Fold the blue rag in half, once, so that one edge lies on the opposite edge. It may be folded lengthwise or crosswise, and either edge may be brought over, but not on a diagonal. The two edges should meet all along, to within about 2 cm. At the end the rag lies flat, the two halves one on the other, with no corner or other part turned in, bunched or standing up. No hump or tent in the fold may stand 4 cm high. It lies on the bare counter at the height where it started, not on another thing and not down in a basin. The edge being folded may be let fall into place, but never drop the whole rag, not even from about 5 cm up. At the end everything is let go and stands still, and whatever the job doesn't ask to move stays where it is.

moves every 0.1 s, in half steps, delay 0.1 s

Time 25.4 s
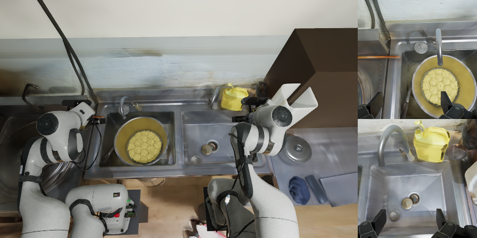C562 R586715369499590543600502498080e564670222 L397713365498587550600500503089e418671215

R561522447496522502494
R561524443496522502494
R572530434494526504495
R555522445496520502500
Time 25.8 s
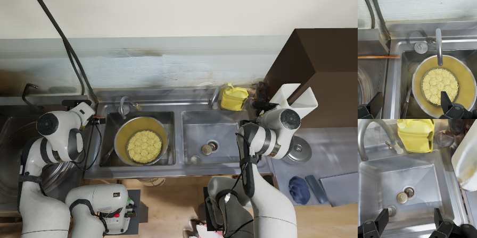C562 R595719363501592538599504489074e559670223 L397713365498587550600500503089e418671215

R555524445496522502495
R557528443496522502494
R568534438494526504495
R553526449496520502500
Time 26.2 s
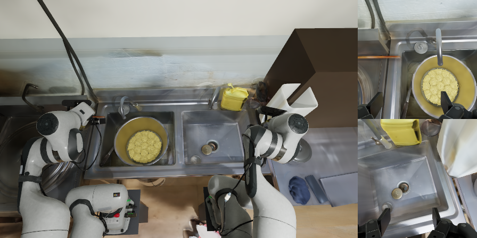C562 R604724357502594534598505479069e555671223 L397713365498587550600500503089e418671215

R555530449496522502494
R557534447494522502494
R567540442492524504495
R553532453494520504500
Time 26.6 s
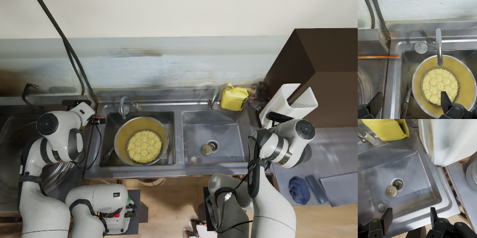C562 R612728350504595531595506470063e552671224 L397713365498587550600500503089e418671215

R557534453492520504495
R561540451490522503495
R571548446488524503495
R556538459490520503500
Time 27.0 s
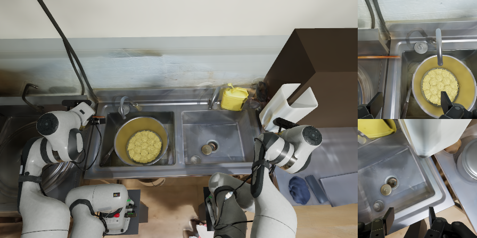C562 R619733344504596528592507462058e549670225 L397713365498587550600500503089e418671215

R560540459490520501495
R566542460490522501495
R577548454490524501495
R562538463492520502500
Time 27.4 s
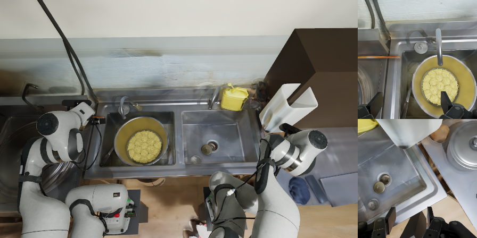C562 R627739338504597523588507453053e548666229 L397713365498587550600500503089e418671215

R564540461492520502495
R568542460490522501495e518462541
R577546452490524501495
R562534463492520502500
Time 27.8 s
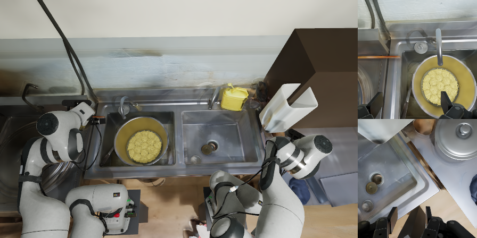C562 R634746332504598519584507446048e549662234 L397713365498587550600500503089e418671215

R566536462492520502495
R570540460490522501495
R579548452488524501495
R564538461490520499500
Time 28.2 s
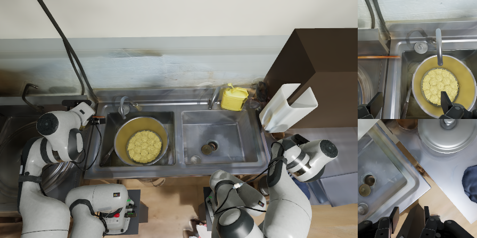C562 R640751328503599516579507440043e552658239 L397713365498587550600500503089e418671215

R566542460488520499495
R568544458488520499495
R577550450488524501495
R562538459490518501500
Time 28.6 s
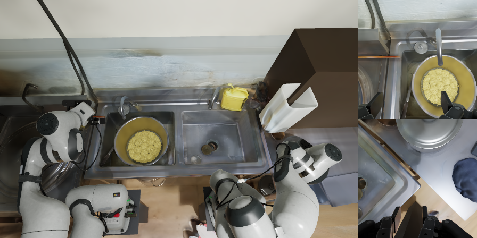C562 R649759322502599511573506432038e557652247 L397713365498587550600500503089e418671215

R566542458488520501495
R566544458488518499495
R568546458488520499500
R560542461490518499500
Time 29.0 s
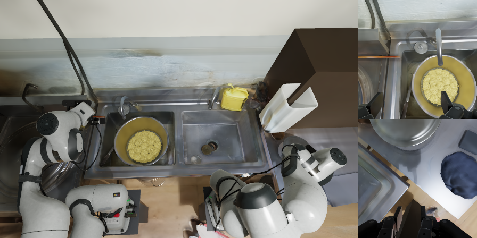C562 R656765317501600507567505426033e564648254 L397713365498587550600500503089e418671215

R554538467492516502500
R545530476492514502500
R539524484496512502500
R534520492498510500500
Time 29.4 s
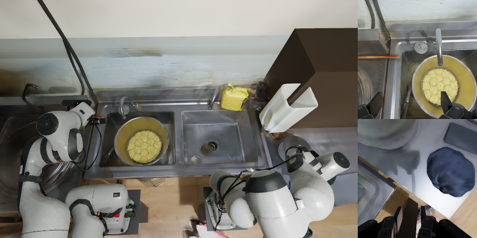C562 R663771311500600502562501422033e570645262 L397713365498587550600500503089e418671215

R530516496500510500500
R524512499500508500500
R522510501500506500500
R522508501
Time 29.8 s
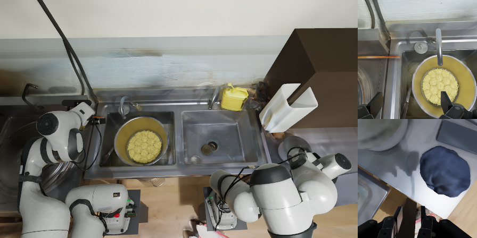C562 R666774308500600500559500420033e574644266 L397713365498587550600500503089e418671215

R522510501500506500500
R522510501502506500500
R518508503
R516504505
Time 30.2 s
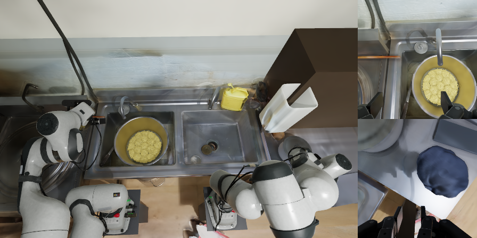C562 R667775308500600499558499418033e575644268 L397713365498587550600500503089e418671215

R512500507
R512498507
R510498509
R510498509
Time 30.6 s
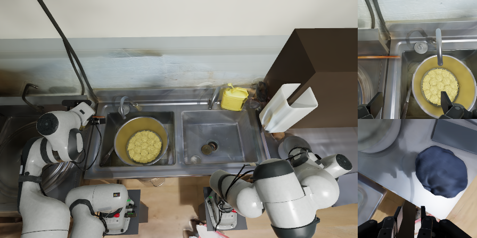C562 R668776307500600499557499418033e576644269 L397713365498587550600500503089e418671215

R508500506
R506500502
hold
hold
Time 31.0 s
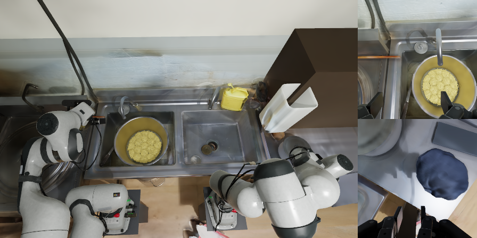C562 R669776308500600500557500418033e577644270 L397713365498587550600500503089e418671215

hold
hold
hold
R516514509500502500500
R531528518500506500500
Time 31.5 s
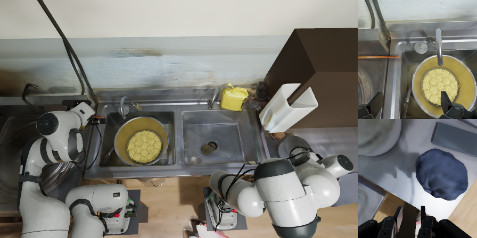C562 R669776308500600501557500418033e578644271 L397713365498587550600500503089e418671215

R549550525498508500500
R563566525494510502500
R569574522490512501500
R569582516488514501500
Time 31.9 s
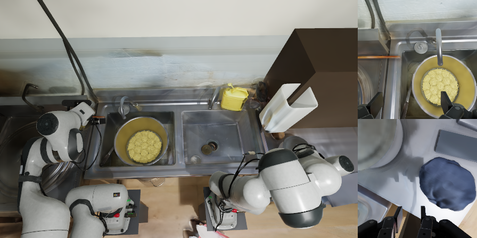C562 R674781314500600506553505415033e584644281 L397713365498587550600500503089e418671215

R565586514486516499500
R555582511488516499500
R540564508490512499500
R526556503494508502500
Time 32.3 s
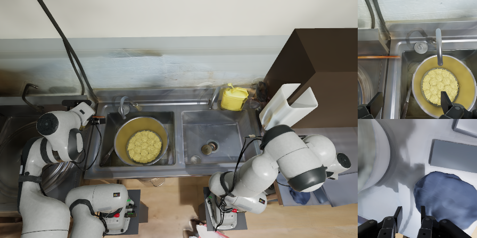C562 R683792317501600501546501411033e594649302 L397713365498587550600500503089e418671215

R516546499498506502500
R510540497502506502500
R508534496504506502500
R504524496
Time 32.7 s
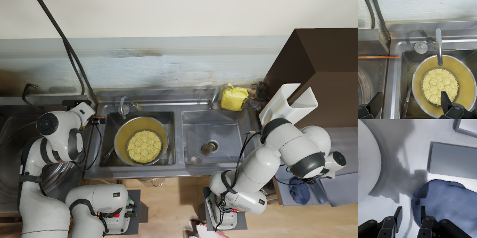C562 R686800318501600499543499410033e599654312 L397713365498587550600500503089e418671215

R502520498
R500518498
R498520500
R498522500
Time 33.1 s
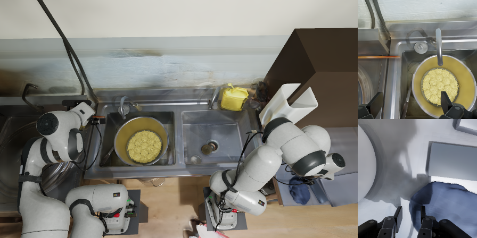C562 R686803318500600499542499409033e601656314 L397713365498587550600500503089e418671215

R498522498
R498520498
R498514498
R498510498
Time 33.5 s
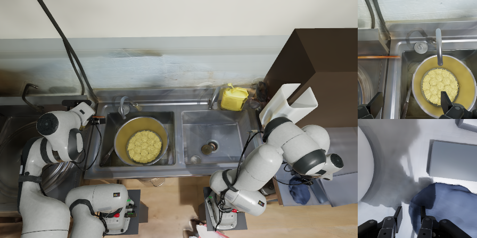C562 R686805318500600499542499409033e603657315 L397713365498587550600500503089e418671215

R498506498
R496506498
R496506498
R496506498
R496506498
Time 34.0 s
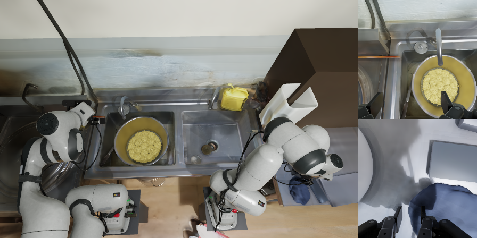C562 R687805318500600500542499409033e603657315 L397713365498587550600500503089e418671215

R496504498
R494504500
R492504500
R492504500
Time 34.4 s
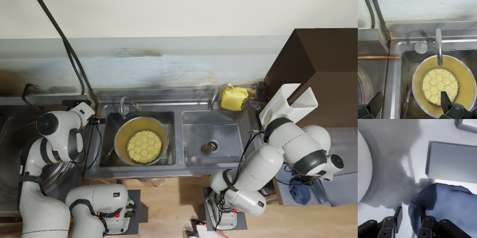C562 R687805318500600500541500409033e604657315 L397713365498587550600500503089e418671215

R492504500500500502479
R492504500500500502479
R492504500500500502468
R484506499500500504484
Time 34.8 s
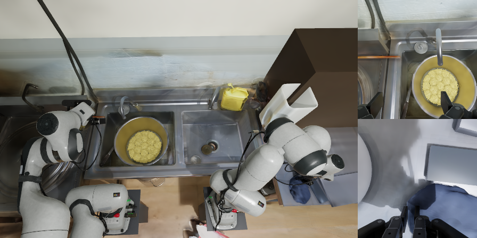C562 R688805318501600500541500409013e604657315 L397713365498587550600500503089e418671215

R484506497500500504488
R486502497500500504491
R486492499504500500491
R486482501506500496491
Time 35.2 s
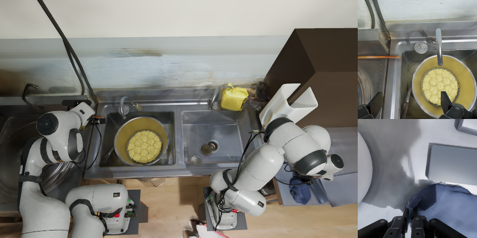C562 R688806318501600500542500409009e604657315 L397713365498587550600500503089e418671215

R488462505513502489491
R488444507521504479491
R488428507529506476491
R486416507533506474491
R486418503533506478491
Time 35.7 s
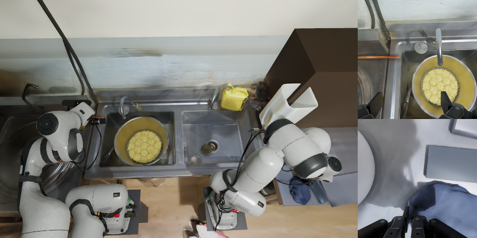C562 R688803317508599506540502408009e601654311 L397713365498587550600500503089e418671215

R488426501529506482491
R490444503521504487491
R494460508513502491491
R495472510508500492491
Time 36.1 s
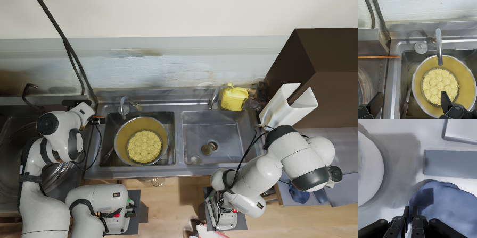C562 R686796316515597517537510408009e597649301 L397713365498587550600500503089e418671215

R497478512504500494491
R499480510504500494491
R502480508504500494491
R500480508504500496491
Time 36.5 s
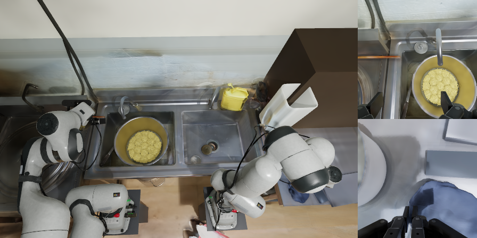C562 R686795317516597517538510408009e596649300 L397713365498587550600500503089e418671215

R498482506
R498486504
R498492500
hold
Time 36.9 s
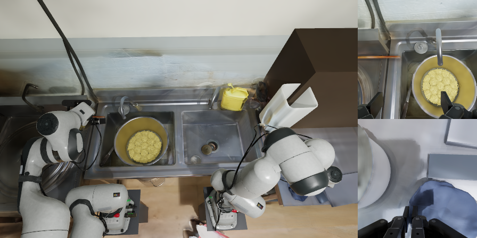C562 R686792318518596520537512408009e594648298 L397713365498587550600500503089e418671215

R500504496
R500506494
R502506494
R502506494
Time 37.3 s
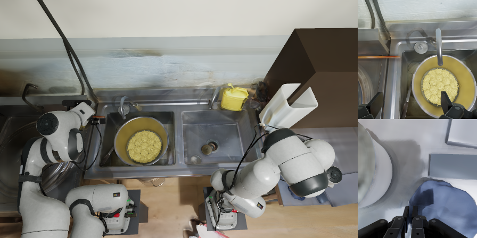C562 R685792318518596520537512408009e593647297 L397713365498587550600500503089e418671215

R504506494
R504506496
R502506496
R502506498
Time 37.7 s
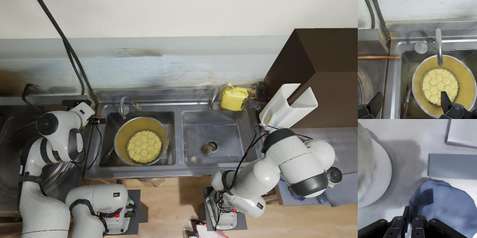C562 R686792318518596520538512408009e593647297 L397713365498587550600500503089e418671215

R502506498
R502506498
R502504498
R504502500
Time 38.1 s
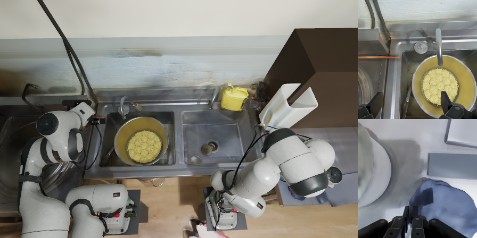C562 R685792318518596520538512408009e594648297 L397713365498587550600500503089e418671215

R504500500
R506498502
R506498502
R506498502
R504498502
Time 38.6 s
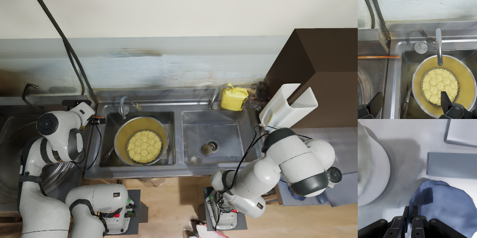C562 R686793317518597519538511408009e594648298 L397713365498587550600500503089e418671215

hold
hold
R498490496508504496491
R499480490517508491491
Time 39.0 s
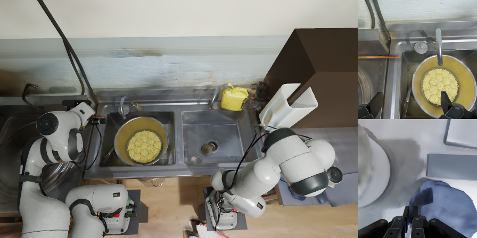C562 R686792317518596519538511408009e594648298 L397713365498587550600500503089e418671215

R497468474529512486491
R494458462539514482491
R491454451545516482491
R483452449551518483491
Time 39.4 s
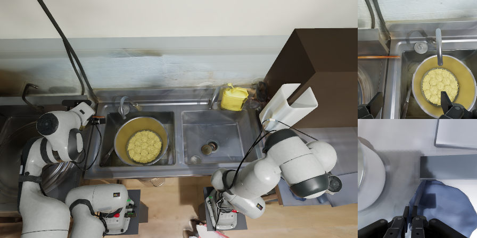C562 R688792312525593527532519407009e594647296 L397713365498587550600500503089e418671215

R479458449555518485491
R479464449557516487491
R479476449559516489491
R483484451559516491491
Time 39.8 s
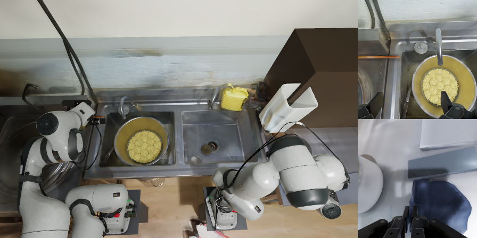C562 R687789303532585543525536410009e593646289 L397713365498587550600500503089e418671215

R487496453556516493491
R491512451552516495491
R497530452550514497491
R503540454546512499491
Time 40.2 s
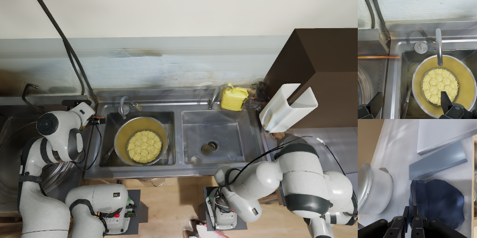C562 R684787294538566565519563425009e598648284 L397713365498587550600500503089e418671215

R510538464534510498491
R516540469528508498491
R517534479524506497491
R517526487524506497491
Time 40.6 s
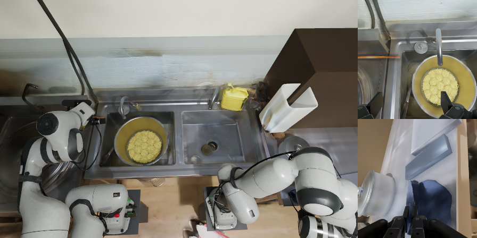C562 R683792287540553574514577437009e612655285 L397713365498587550600500503089e418671215

R517520489522506495491
R515514491518506495491
R514510493516506493491
R516508493516506493491
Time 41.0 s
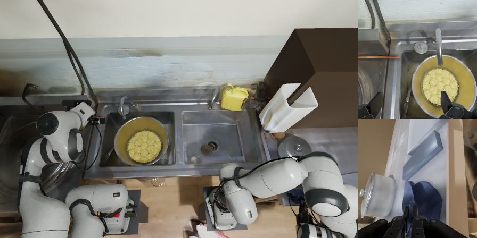C562 R683796285540547579512583445009e622662284 L397713365498587550600500503089e418671215

R516506495519506491491
R516508493519506491491
R516506495512506493491
R516502497508506492491
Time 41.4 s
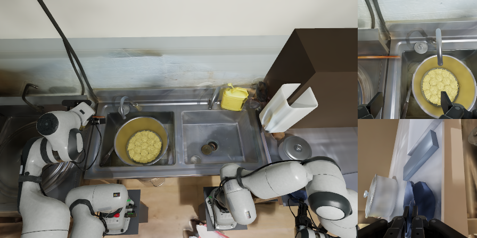C562 R683798284540541582511587451009e626667282 L397713365498587550600500503089e418671215

R516496503504506492491
R518490507505504490491
R516488507505506490491
R516488505505506490491
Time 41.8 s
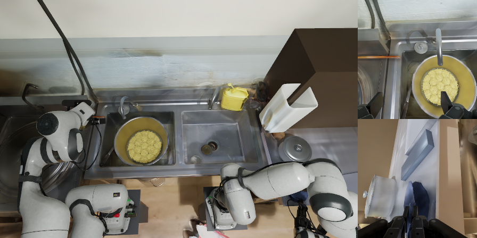C562 R683799283540540582511587452009e628669281 L397713365498587550600500503089e418671215

R512490503502504492491
R506494500502504494491
R502496500
hold
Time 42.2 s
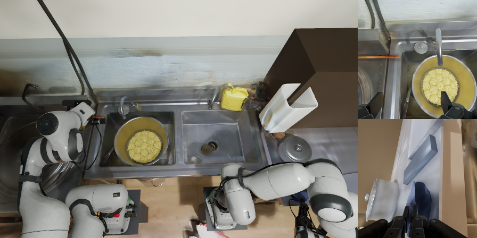C562 R685798284543538582513588453009e628669281 L397713365498587550600500503089e418671215

R496498502
R496498502
R496498504
R496498504
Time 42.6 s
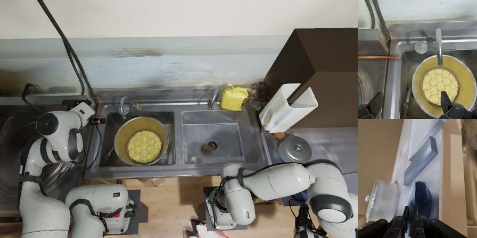C562 R685798283544537582513588454009e628669280 L397713365498587550600500503089e418671215

R498498504
hold
hold
hold
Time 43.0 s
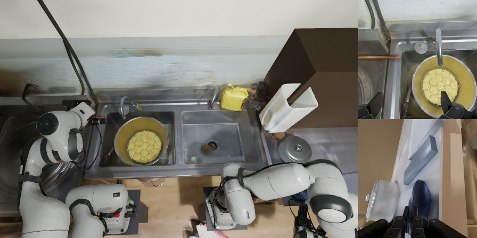C562 R684798284544537582513588454009e628669280 L397713365498587550600500503089e418671215

hold
hold
hold
hold
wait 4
